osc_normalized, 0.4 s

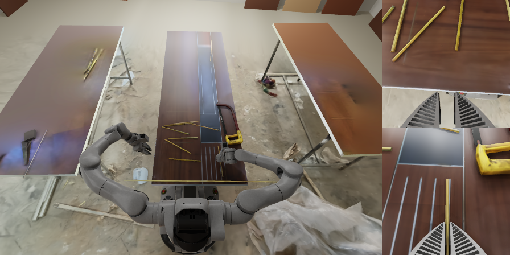R 485 -222 39, 41 2 -91, 6 -100 0, 5. L 508 299 77, 3 -42 -91, -100 -8 1, 25. Camera -179 18 1380, 57 -1 -82, 0 -100 2

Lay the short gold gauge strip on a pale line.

[-0.011, -0.014, -0.057, 0.001, -0.010, -0.052, 1.00, 0.000, 0.000, 0.000, 0.000, 0.000, 0.000, 0.56]
